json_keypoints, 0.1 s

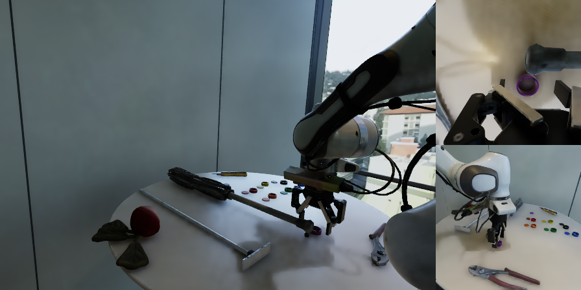R 302 -161 15, 0 0 -100, 100 5 0, 75. Camera 18 470 347, 74 -66 -16, -66 -75 4
{"arm": {"points": [301.7, -161.5, 135.3, 254.5, -163.6, 15.1, 349.6, -158.9, 15.4]}}

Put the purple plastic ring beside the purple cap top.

{"arm": {"points": [301.9, -161.4, 135.4, 256.4, -163.5, 15.2, 348.1, -158.9, 15.5]}}
